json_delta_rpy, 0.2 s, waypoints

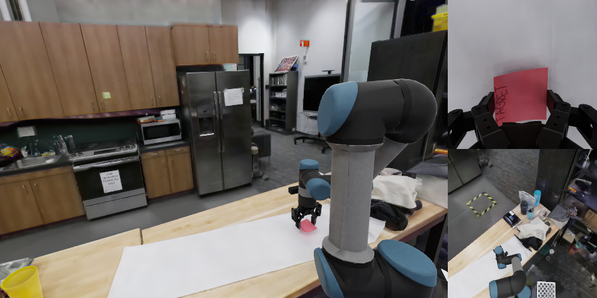R 341 224 41, 1 0 -100, 57 -82 1, 66. Camera -549 255 677, 89 34 -30, 34 -94 -6

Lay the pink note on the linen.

{"arm": {"position": {"x": -0.9, "y": 0.1, "z": -11.2}, "rotation": {"roll": 0.0, "pitch": 0.3, "yaw": 0.0}, "grip": 0.31}}
